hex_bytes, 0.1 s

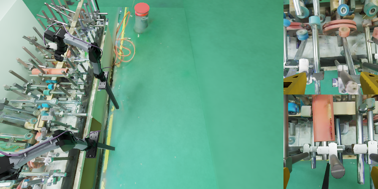R -668 849 757, -47 88 1, 3 0 100, 93. L -705 846 -56, -51 86 4, 7 -1 100, 61. Camera 2034, 0 91 42, 100 0 0

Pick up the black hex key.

80080080080080080000088C85085C7D484F82A5A8
